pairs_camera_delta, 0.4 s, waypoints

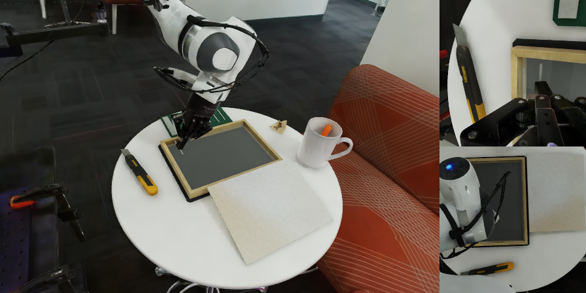R -108 -6 763, -49 77 40, 73 12 67, 1. Camera 551, 9 -74 -67

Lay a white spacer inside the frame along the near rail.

position x=-3 y=-5 z=-6 rotation rx=+0.3 ry=-0.2 rz=+0.1 grip=-1
